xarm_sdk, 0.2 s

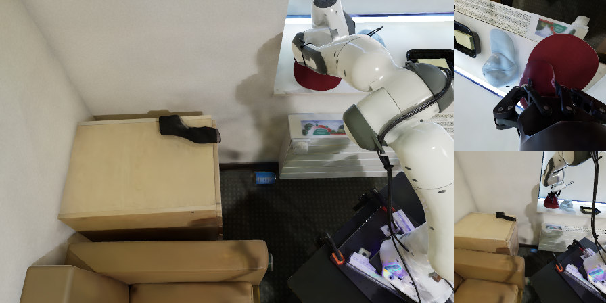R 659 -338 182, 0 -37 -93, 38 86 -34, 58. Camera 189 547 1196, 35 -29 -89, -64 -77 0
arm.set_servo_cartesian([658.9, -338.0, 181.5, -160.0, 8.1, 158.9])
arm.set_gripper_position(552)

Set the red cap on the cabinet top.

arm.set_servo_cartesian([657.8, -338.3, 181.4, -160.0, 8.1, 158.3])
arm.set_gripper_position(179)
